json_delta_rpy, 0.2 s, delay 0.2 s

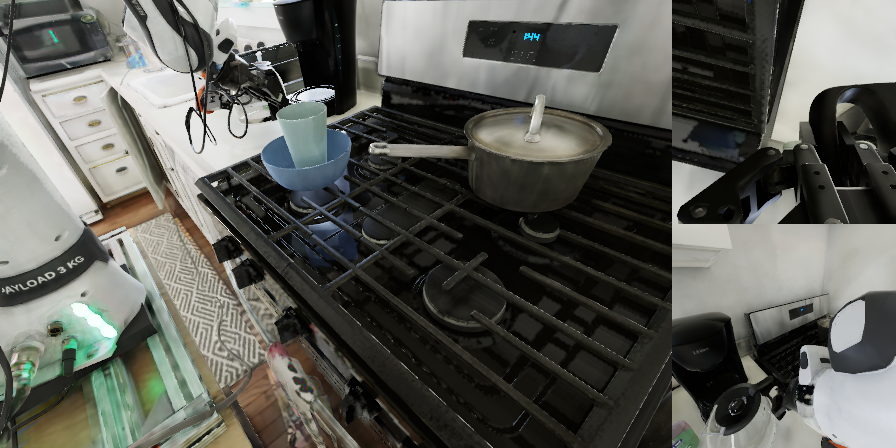R 516 260 109, 72 -9 -69, -8 97 -21, 21. Camera 117 -498 371, 44 66 -62, 77 -63 -12

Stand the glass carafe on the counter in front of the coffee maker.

{"arm": {"position": {"x": 0.0, "y": 0.3, "z": -10.2}, "rotation": {"roll": 0.1, "pitch": 0.1, "yaw": 0.7}, "grip": 0.00}}
